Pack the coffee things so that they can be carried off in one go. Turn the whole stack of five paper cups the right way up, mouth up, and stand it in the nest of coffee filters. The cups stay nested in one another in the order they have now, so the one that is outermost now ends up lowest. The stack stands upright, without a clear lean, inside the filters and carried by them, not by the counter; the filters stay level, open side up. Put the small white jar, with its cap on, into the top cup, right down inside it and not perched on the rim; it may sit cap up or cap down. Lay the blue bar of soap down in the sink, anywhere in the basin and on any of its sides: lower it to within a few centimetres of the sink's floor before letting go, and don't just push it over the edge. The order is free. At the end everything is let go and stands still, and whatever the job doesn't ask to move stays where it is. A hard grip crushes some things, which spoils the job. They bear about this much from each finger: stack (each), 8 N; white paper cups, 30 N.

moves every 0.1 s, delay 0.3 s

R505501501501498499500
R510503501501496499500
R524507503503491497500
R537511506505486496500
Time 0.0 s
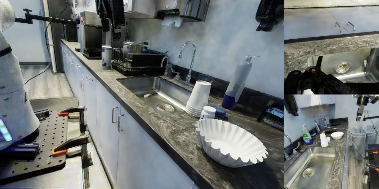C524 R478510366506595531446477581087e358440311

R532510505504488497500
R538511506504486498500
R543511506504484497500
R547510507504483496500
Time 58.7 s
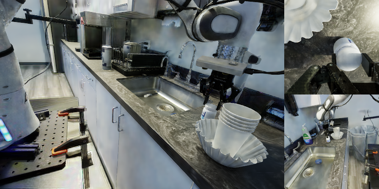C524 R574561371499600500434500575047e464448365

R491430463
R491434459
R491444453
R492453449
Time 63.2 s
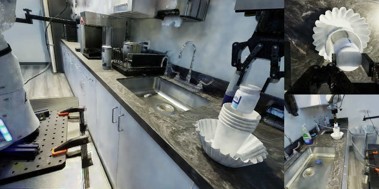C524 R569528332500600501436499577047e454434349

R506524501
R506521501
R506519500
R506517500
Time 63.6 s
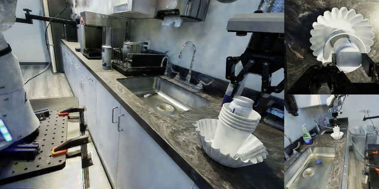C524 R569536332500600500436500577047e455435350

R506515500
R505515500
R505513499
R505512499
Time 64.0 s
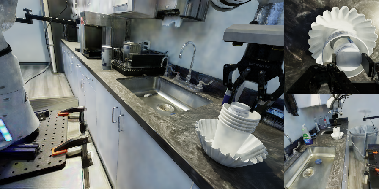C524 R569540332500600500436500577047e456436350

R506512499
R506510500
R506509500
R506507499
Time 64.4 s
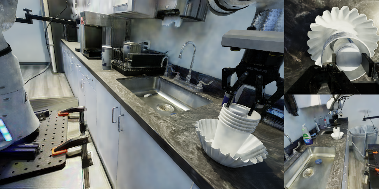C524 R569543332500600500436500577047e457437351

R506506499
R506506499
R505505499
R505503499
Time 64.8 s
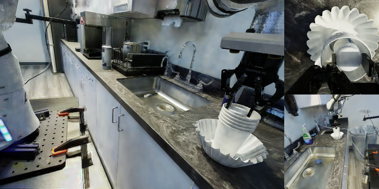C524 R569544332500600500436500577047e458437351

R505501500
R504499500
R503499500
R501499500
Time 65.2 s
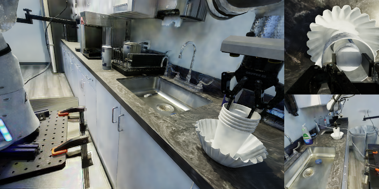C524 R569545332500600500436500577047e458437350

hold
hold
R498500500
R498500500
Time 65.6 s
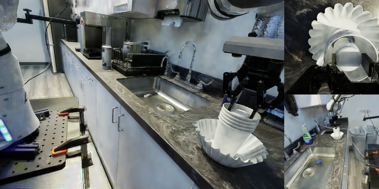C524 R571545332500600500435500576047e459438350

R498500500
R498500501
R498500501
R498500501
R498499501
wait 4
R500499500500500500505
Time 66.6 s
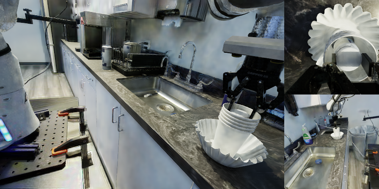C524 R571545332500600500436500576047e459438350

R500499500500500500505
R499499500500500500505
hold
hold
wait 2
